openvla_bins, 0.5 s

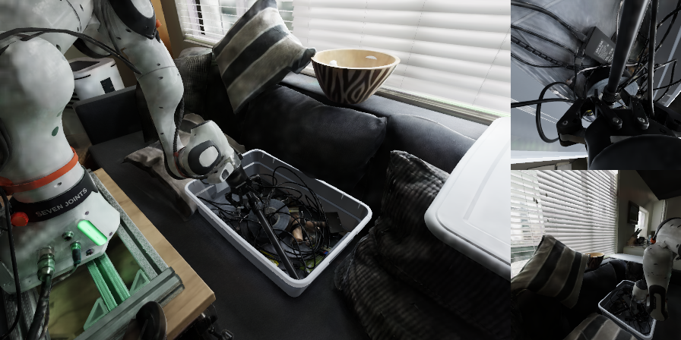R -3 128 922, 49 78 40, 85 -53 0, 56. Camera 441, -6 -79 -62

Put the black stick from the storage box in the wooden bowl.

128 128 128 128 128 128 160
